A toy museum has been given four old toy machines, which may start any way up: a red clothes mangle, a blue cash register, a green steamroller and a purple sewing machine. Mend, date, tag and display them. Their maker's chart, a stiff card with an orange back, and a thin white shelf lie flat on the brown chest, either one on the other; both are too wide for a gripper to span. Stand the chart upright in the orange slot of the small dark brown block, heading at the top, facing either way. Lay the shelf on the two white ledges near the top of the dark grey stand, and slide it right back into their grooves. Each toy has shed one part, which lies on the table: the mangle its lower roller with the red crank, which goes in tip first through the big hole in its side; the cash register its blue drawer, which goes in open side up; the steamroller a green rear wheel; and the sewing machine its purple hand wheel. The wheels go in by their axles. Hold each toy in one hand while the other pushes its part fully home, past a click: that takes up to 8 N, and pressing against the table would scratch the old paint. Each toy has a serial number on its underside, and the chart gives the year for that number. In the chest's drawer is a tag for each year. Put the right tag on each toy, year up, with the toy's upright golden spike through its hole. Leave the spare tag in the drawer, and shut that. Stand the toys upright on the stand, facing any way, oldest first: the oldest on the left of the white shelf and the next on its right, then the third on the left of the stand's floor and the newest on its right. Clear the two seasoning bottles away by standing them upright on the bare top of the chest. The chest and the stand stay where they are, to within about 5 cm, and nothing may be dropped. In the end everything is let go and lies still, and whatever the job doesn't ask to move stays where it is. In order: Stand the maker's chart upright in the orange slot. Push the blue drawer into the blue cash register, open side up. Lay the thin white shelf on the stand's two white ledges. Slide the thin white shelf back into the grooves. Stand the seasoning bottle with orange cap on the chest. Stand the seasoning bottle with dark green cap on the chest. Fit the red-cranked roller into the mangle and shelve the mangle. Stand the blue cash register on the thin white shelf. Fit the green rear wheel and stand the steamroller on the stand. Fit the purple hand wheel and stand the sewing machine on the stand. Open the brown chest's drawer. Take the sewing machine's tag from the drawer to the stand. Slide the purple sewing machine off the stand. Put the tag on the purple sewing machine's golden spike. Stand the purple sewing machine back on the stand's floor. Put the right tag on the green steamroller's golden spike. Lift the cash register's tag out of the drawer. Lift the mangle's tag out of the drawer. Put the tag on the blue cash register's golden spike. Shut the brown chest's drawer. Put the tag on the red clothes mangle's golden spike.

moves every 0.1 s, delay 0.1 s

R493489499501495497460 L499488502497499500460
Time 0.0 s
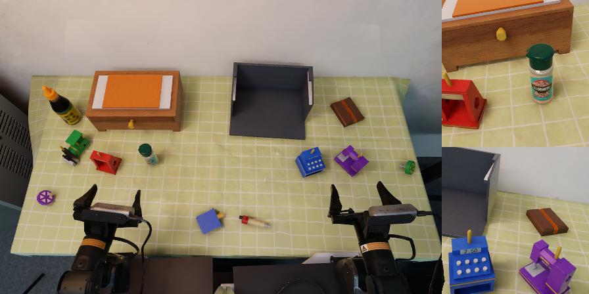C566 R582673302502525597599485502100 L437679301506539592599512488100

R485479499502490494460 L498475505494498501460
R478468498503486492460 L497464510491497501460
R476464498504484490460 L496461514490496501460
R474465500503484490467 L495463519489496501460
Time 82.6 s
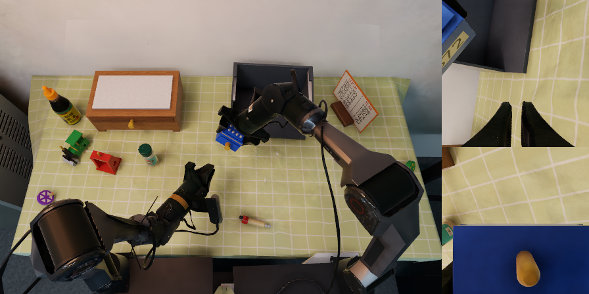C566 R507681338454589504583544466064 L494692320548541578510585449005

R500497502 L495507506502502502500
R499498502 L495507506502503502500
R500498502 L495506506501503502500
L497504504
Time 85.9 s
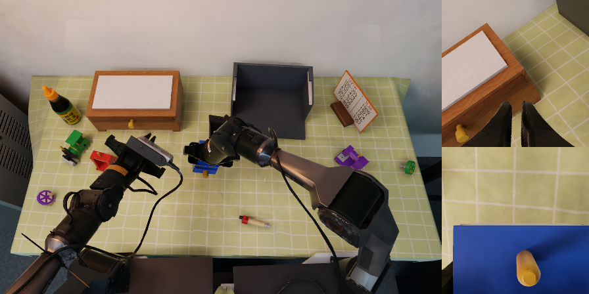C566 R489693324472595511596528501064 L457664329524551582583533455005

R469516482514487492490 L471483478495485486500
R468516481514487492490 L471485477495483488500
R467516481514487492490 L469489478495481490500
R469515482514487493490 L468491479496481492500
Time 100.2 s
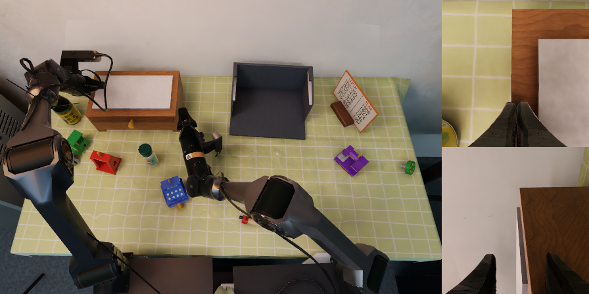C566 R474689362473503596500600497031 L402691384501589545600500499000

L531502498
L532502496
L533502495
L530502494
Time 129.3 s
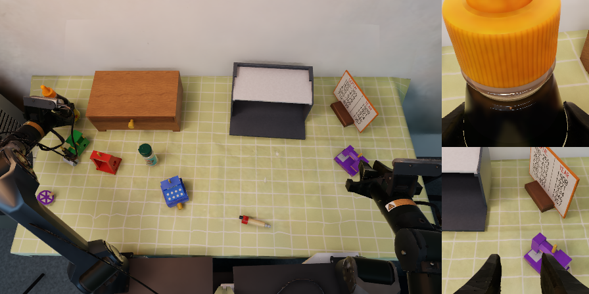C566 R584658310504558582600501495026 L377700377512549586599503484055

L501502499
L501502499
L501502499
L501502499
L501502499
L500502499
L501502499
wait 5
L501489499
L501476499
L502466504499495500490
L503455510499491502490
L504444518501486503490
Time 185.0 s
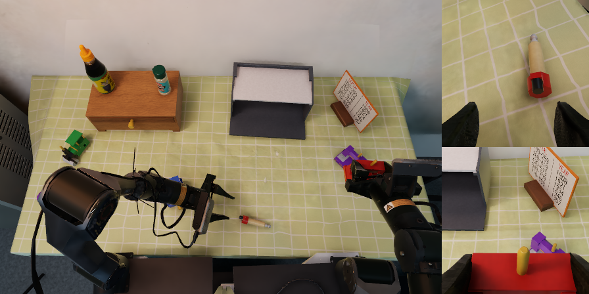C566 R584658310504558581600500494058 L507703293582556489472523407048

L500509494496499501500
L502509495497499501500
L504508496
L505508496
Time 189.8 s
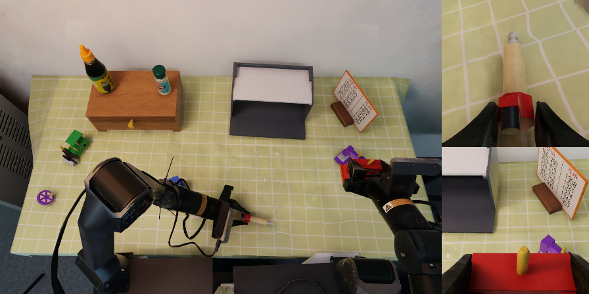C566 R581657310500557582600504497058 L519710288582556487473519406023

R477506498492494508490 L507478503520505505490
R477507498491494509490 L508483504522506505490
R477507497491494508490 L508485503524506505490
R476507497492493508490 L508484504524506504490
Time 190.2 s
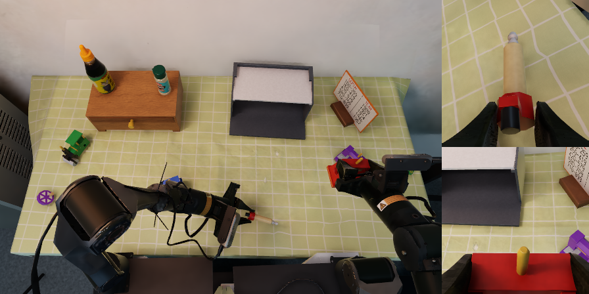C566 R574657310489561579599512504058 L521703288579561493465536413023

R476506497492493508490 L508481504525505504490
R476506497492494509490 L508479504524505504490
R475506497491493509490 L508477503524505504490
R473506496491492509490 L507475502524505504490
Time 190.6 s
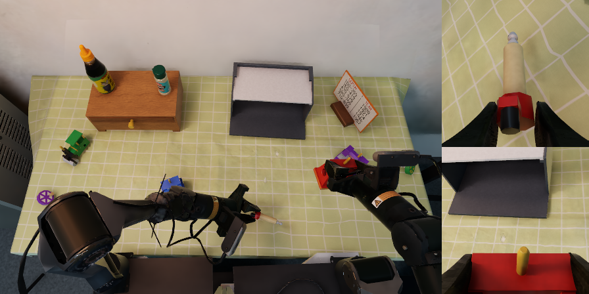C566 R567657310479563575597521510058 L524698289577564504457556429023

R472506496491492509490 L505472499524505504490
R471505495491491509490 L503470497524505504490
R471505495491491509490 L501468495524506504490
R470505495491491509490 L499466493524506505490
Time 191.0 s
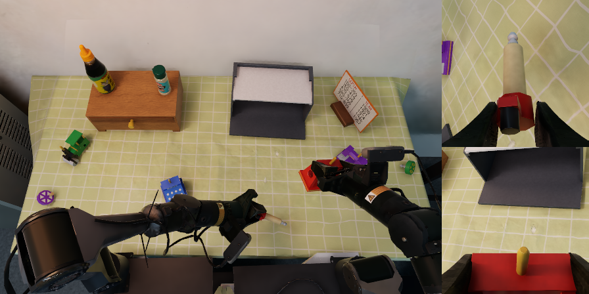C566 R558657309466565568593532516058 L526690287575564515450570450023

R471505495491491509490 L496463492524506505490
R472505496491492509490 L494461491524505505490
R475504496492492508490 L490459491524505505490
R477504495493493507490 L487457491524505505490
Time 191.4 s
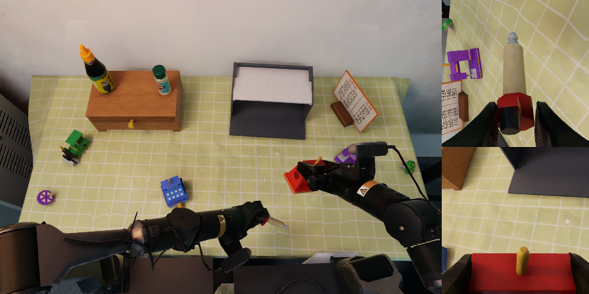C566 R550657309455565561588542521058 L526679283574562525443578474022

R480504495494494506490 L483458491522505505490
R483504495494495505490 L480459490520504505490
R487504497495496504490 L476461494520504506490
R489503498496496503490 L475462498521504507490
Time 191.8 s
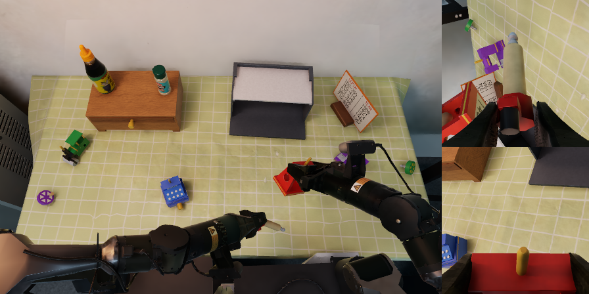C566 R544657308448564556584548524058 L522665279574558534439579498022

R489503498496496503490 L474463505522504508490
R489503497496496503490 L475465509523503508490
R486503497495496504490 L475465513524503508490
R483503496494495505490 L474464515524502508490
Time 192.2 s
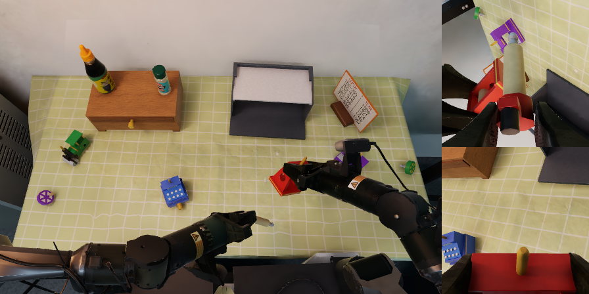C566 R542657308444564553582550526058 L515654280572554543433572520022

R478502496493493507490 L472462518524502508490
R474502496492492509490 L471462519524501508490
R468501495491490511490 L469464519524500509490
R465501493491489512490 L470467518522499509490
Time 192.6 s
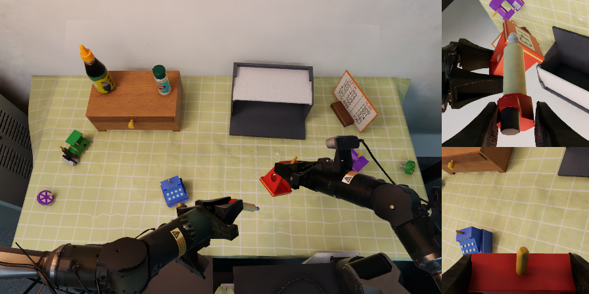C566 R536657308437562547577557528058 L508643284570548553429558540022

R472502493492491509490 L476475514516498506490
R474501493492492509490 L479481514513498505490
R475501493492492509490 L481484514512498505490
R475501493493491509490 L482485514511498505490
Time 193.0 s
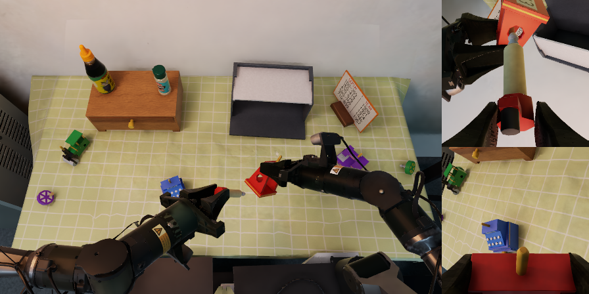C566 R527658308428558538569566529058 L501637288567543561426546549022

R478501492493492508490 L483487514510498504490
R481500492494493506490 L489492512507498503490
R484500492495494505490 L494497510505497501490
R485500493495494505490 L498501509503497500490
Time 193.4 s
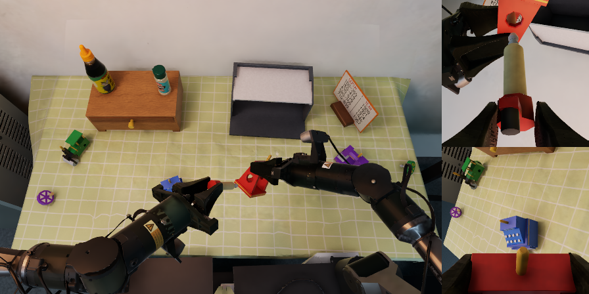C566 R522657308423554533563571530058 L499634290565541564424538553022

R486501493495494505490 L500504508
R486500493495494505490 L501507507
R487500492495494505490 L502507506
R490500492495495504490 L501506505
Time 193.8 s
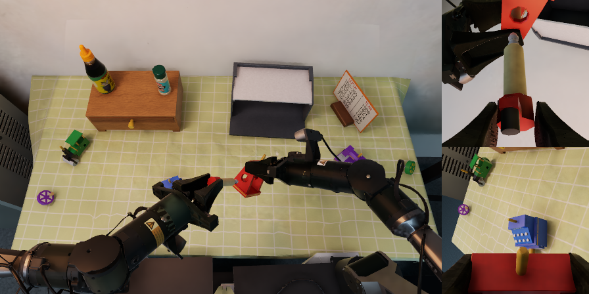C566 R519658309420552530560574531058 L499634292565539565424539552022

R492500492496496503490 L500504504
R494500493496496503490 L498503504
R495500493496496502490 L498503504
R495500493497497502490 L498503504
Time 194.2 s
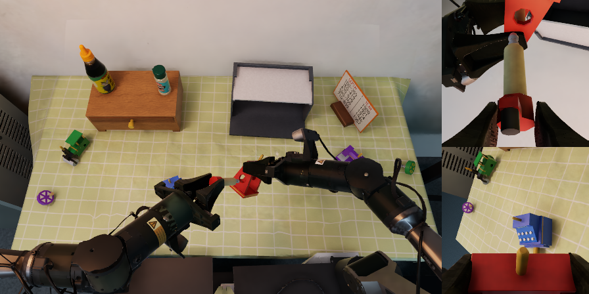C566 R518657308419552528559575531058 L499635292565539565424539552022

R495500493497497502490 L498503503
R497501495497498502490 L498502502
R498501496498498501490 L498501502
R499501497 L499501501
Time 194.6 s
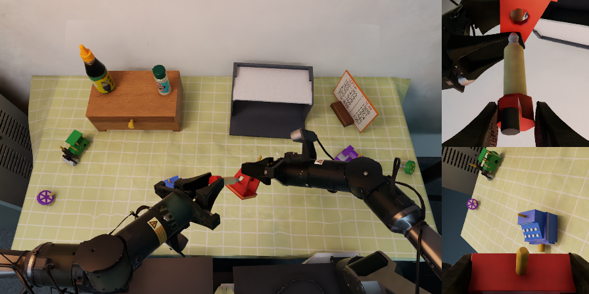C566 R517657307418551525557577531058 L499635293565538566424538552022

R500501498 L499501501
hold
hold
hold
L500505499501498503490
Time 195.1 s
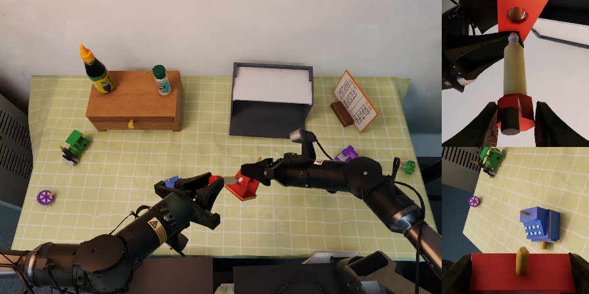C566 R516657307417551524556577531058 L499635293565538566424538552022

L502509497502497504490
L502508497501498504490
L503507499
L504506501
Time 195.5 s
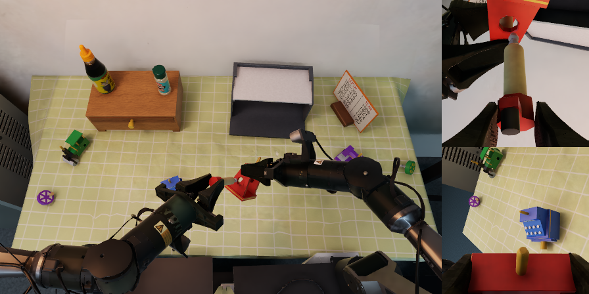C566 R516657307417551524556577531058 L499638293561540569421534550022

L506506501
L508506501
L507504500
L506503500
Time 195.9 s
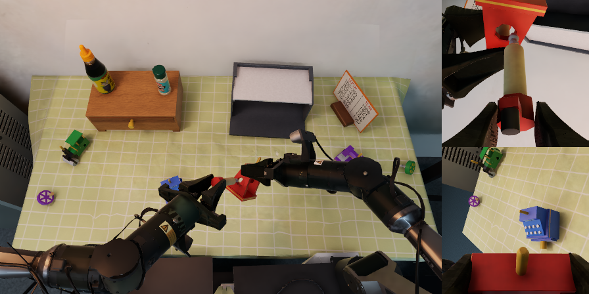C566 R516657307417551524556577530058 L500640294560541569420533550022

L506504500
L505503500
L504502500
L502501500
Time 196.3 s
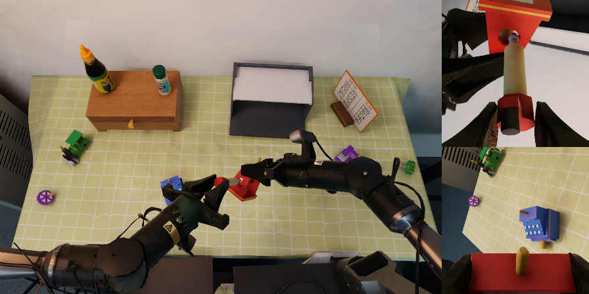C566 R516657307417551524556577530058 L502641294560541569420534550022

hold
hold
hold
hold
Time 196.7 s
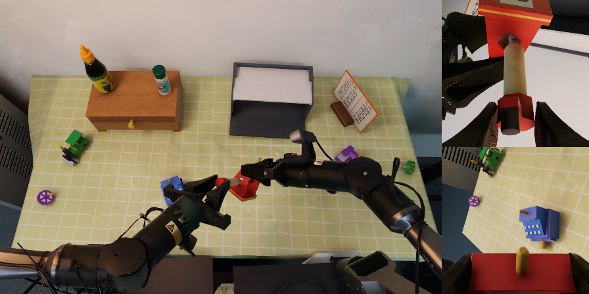C566 R516657307417551524556577530058 L502642294560541568420533550022

hold
L500497498501501498490
L499494496
L500496497
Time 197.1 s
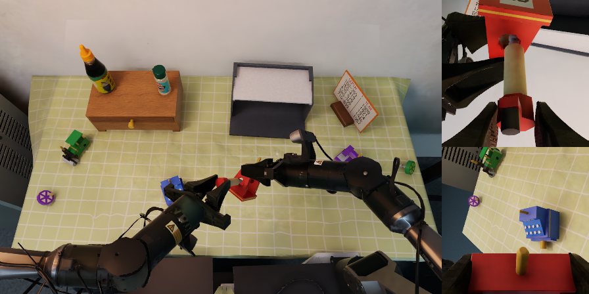C566 R516657307417551524556577530058 L502642294561541568421533551022

L501498499
L501500500
L502502501
L502502501
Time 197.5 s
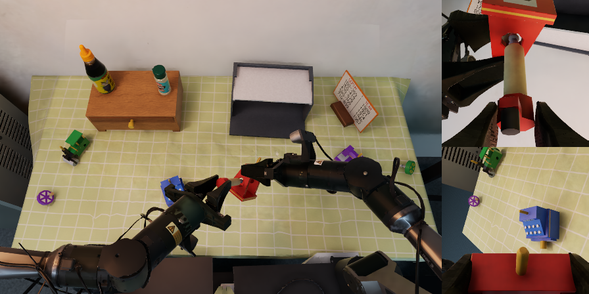C566 R516657307417551524556577530058 L503642294561540568421534551022

hold
hold
hold
hold
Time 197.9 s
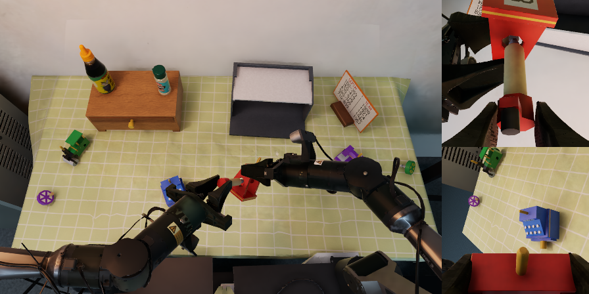C566 R516657307417551524556577530058 L503642294561539568421534551022

L501500500499501499490
L502502500
L503503501
L503504501
L503504501
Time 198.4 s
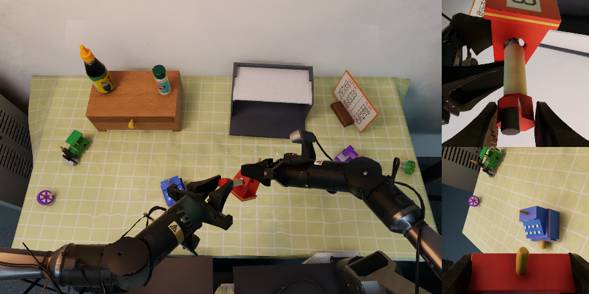C566 R517657307417551524556577530058 L504643294562540567422535552022

L503504502
L502503502
L502503502
L503504502
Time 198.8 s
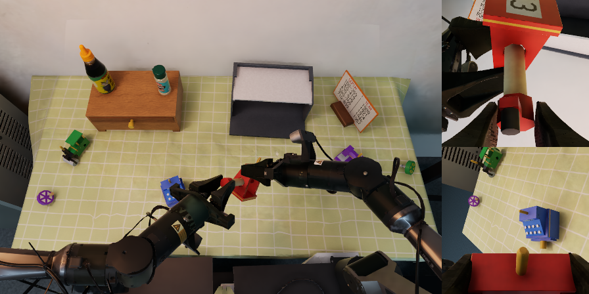C566 R517657307417551524556577530058 L505644294562540567422535552022

L504506502
L504506502
L505505502
L505505503
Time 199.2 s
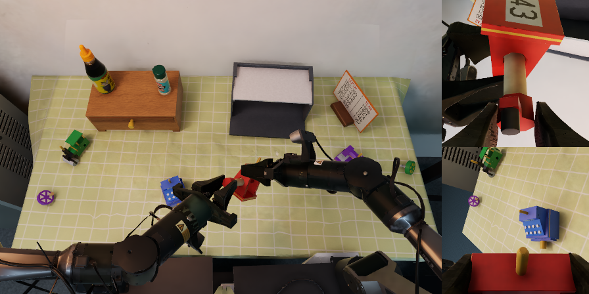C566 R517657307417551524556577530058 L506646295562540567422535552022

L504505503
L504505503
L504506502
L504505502
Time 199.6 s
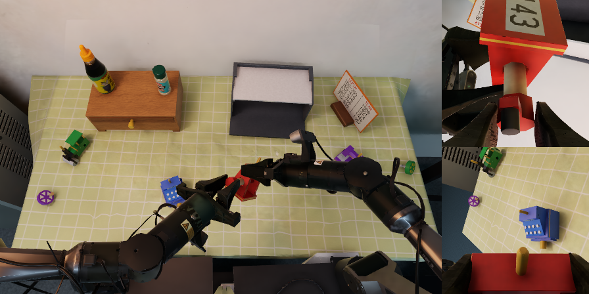C566 R517657307417551524556577530058 L508648296562540567422535552022

L504505502
L504506503
L504505503
L504505503
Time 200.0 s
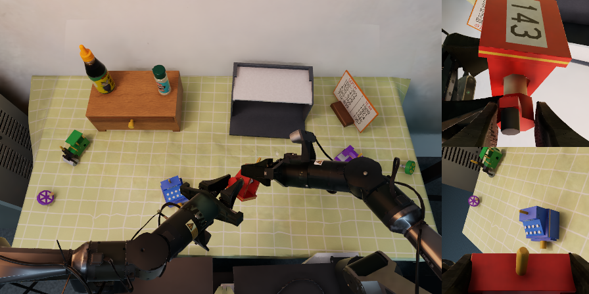C566 R517657307417551524556577530058 L509650297562540567422535552022

L504505503
L504505503
R498497499499500501490 L503505502
R496494497499499503490 L502506500
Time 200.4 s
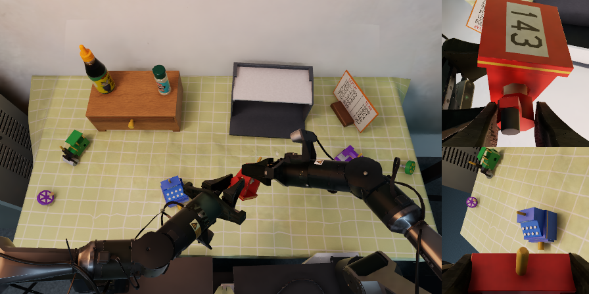C566 R517658307418551525557576530058 L510651297562540567422535552022

R495493496499498503490 L501506499499500501490
R494491494499498504490 L501507499
R493488493498498505490 L501509498499501502490
R493487493498498505490 L501510498498501503490
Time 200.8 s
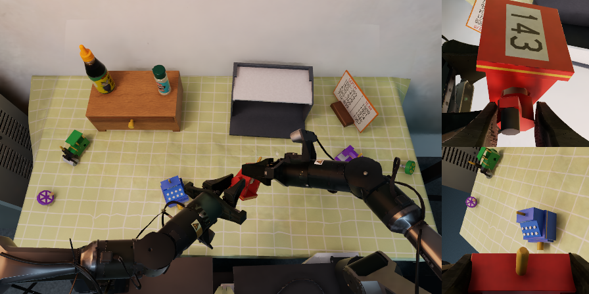C566 R517658307418551525557576531058 L511652297563539567422535552022

R493486494498498505490 L500510498498500503490
R492484493499498506490 L500512498498500503490
R492483492499498506490 L500513498498500503490
R491481491499497507490 L500514497498500504490
R490479490498497507490 L500515497497500504490
R490478489498496508490 L499515497497500504490
R489475488498496509490 L499517497497500504490
R488473487498496509490 L499519497497501505490
R487472486498495509490 L499520497497501505490
R486469485498495510490 L500522496497501506490
R485467484498495511490 L500524495496501506490
R485466483498494511490 L500526495496501506490
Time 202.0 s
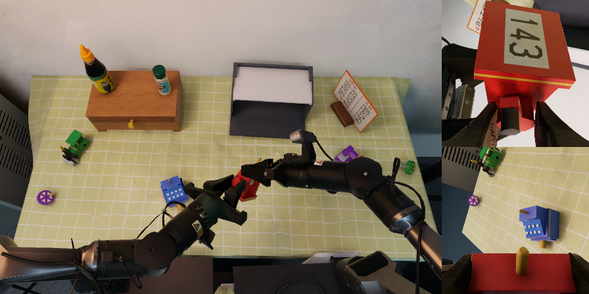C566 R517657306417551524556577531058 L511653297563539567422535552022

R484464481498494512490 L500527495496501507490
R483461480498493513490 L500529494496501508490
R500500500500500500490 L500500500500500500490
L500500500
R498495499 L500504499
R498495498 L501505499
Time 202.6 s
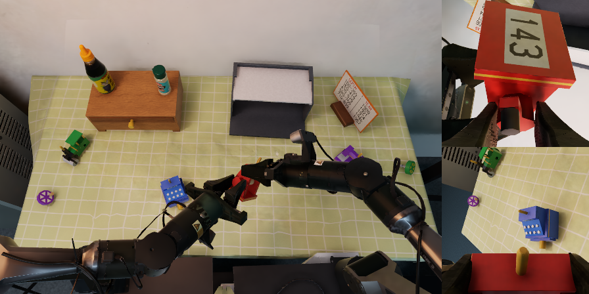C566 R517657306418551525557576531058 L511653297563539567422535552022

R497495498 L500505499
R497495498 L500505499
R497495498 L499503498
R497495498 L497501497
R498495498 L496499496
R498495499 L495497495
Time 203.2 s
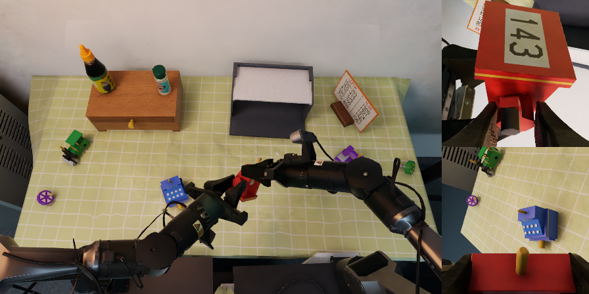C566 R517658306418551524557576531058 L511653297563539567422534553022

R498495499 L494495495
R499496501 L493493496
R500496502 L494494497
R501498503 L495495498
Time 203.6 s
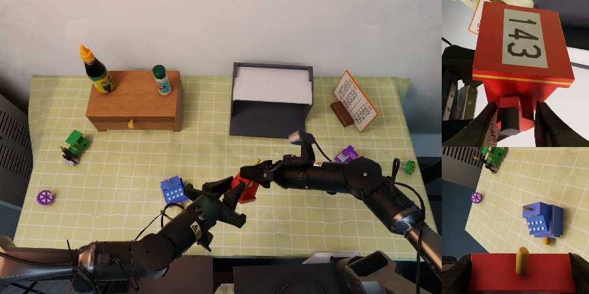C566 R516657305417550523555578530058 L510652296563540566422533554022

R501499504 L496496499
R501500503 L496497500
R501500503 L496497500
R501500503 L496497499
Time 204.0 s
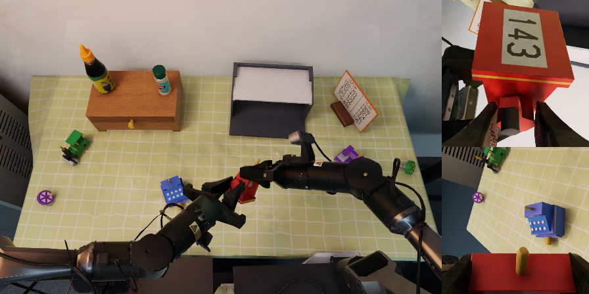C566 R516656305416550522555578531058 L510651296563540566422533554022

R501500502 L497498500
R502501502 L497499500
R502501502 L500500500500500500490
R502501502
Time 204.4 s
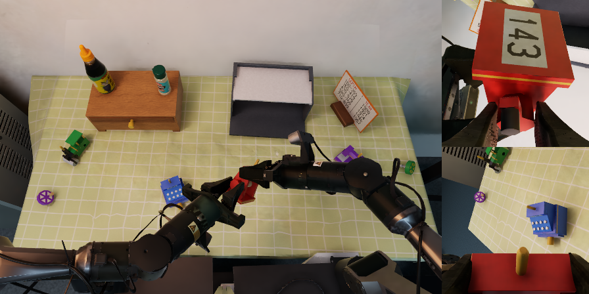C566 R515656305416550522554578531058 L510651296563540566422533554022

R502501502
R501501501
R501501501 L500500500500500500514
R501501501 L500500500500500500513
R501501501 L500500500500500500510
R500504498
R499505497 L501498500
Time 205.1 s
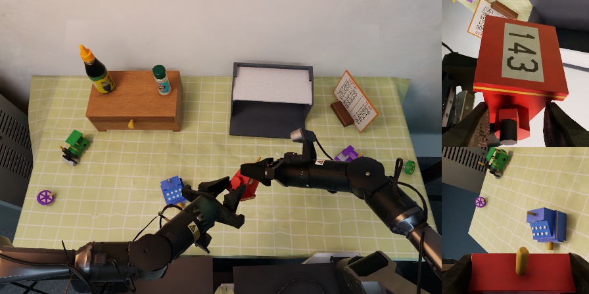C566 R516655306416549524554578531058 L509652295562542566422534552034

R499505497 L501498500
R499505497
R499505497
R500505498
R500504499
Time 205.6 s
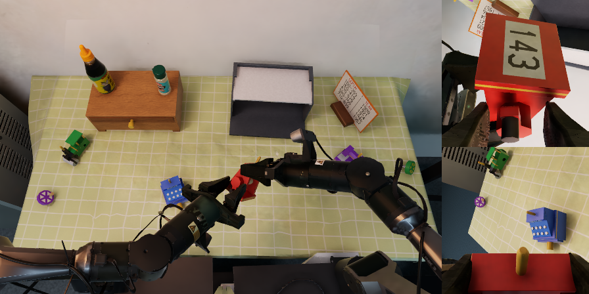C566 R516655306416549524555578531058 L510651295563541566422533553034

R500503499
R500502500
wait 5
L492495492
L484489483
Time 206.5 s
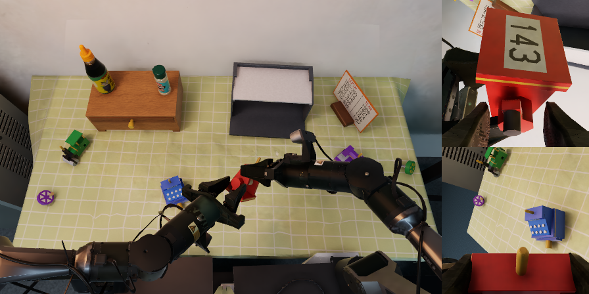C566 R516656306416549524555578531058 L510651295563541566422533553034

R499498513505498498490 L476485485496495497500
R499496526509495497490 L471484491492491494500
R499495523509495498490 L472486502489487491500
R499494512506497499490 L476486508487485488500
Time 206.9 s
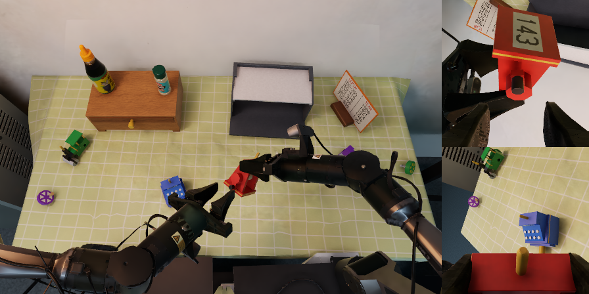C566 R516657310417551524556575535058 L502647291561541568421538548034

R499493516507495499490 L479487512486484486500
R499492528510493498490 L480487513485484485500
R500492524509494498490 L480487514486484485500
R500494513506497499490 L480488513486484485500
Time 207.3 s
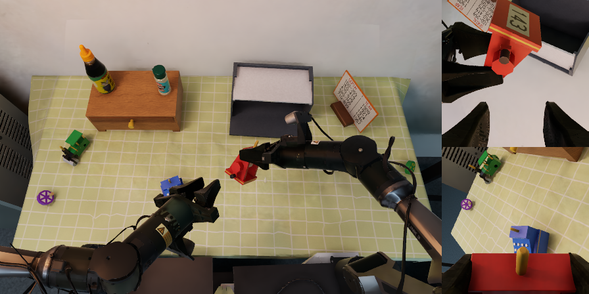C566 R516656317418551524557570544058 L495644295554544572420553528034

R501495517507495499490 L480488512486484484500
R503495528511493498490 L479488511486483484500
R503495524509494498490 L479488510486484484500
R501495512506496499490 L479489509487484483500
